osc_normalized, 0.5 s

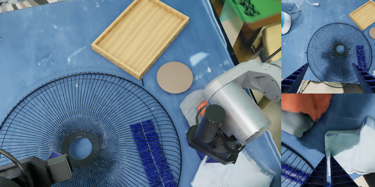R 234 -35 16, 0 -1 -100, -89 -46 1, 9. L 349 313 320, 58 -17 -80, -25 -97 3, 103. Camera 140 220 838, 37 -24 -90, -54 -84 0

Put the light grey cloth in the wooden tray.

[0.270, 0.114, 0.326, 0.001, -0.002, 0.012, 1.00, 0.000, 0.000, 0.000, 0.000, 0.000, 0.000, -1.00]
